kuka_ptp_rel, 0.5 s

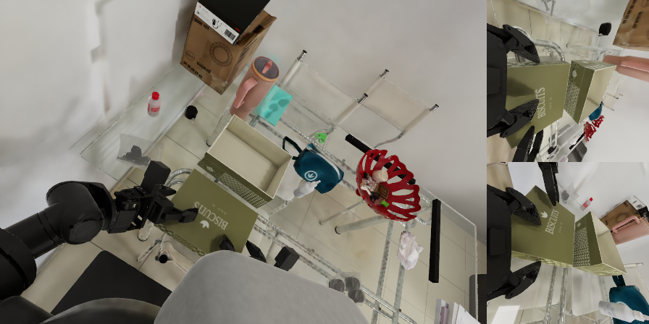R joints 16 -27 13 -121 -44 44 0, 367 -77 32, 56 55 -62, 38 -83 -40, 92. L joints 20 27 -10 -123 52 39 13, 379 106 39, 66 -44 -61, -22 -89 41, 92. Camera 100 100 853, 53 -8 -84, 45 -82 36

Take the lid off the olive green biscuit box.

R: PTP_REL {A1 0.11, A2 -2.06, A3 -2.44, A4 0.68, A5 -1.36, A6 -0.07, A7 2.53}
L: PTP_REL {A1 0.43, A2 2.06, A3 2.89, A4 0.70, A5 1.93, A6 0.07, A7 -2.69}
L: GRIP(92.1)
